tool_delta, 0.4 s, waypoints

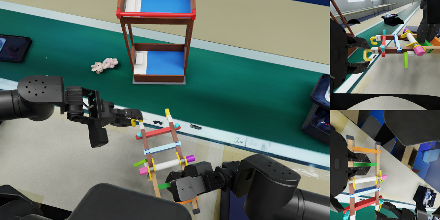R 21 750 62, -51 86 -4, -25 -10 96, 14. L -108 764 289, 62 76 17, -75 65 -16, 48. Camera 881, 0 92 39, 100 0 0

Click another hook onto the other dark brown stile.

R499500500500500500486 L501506513547500498456
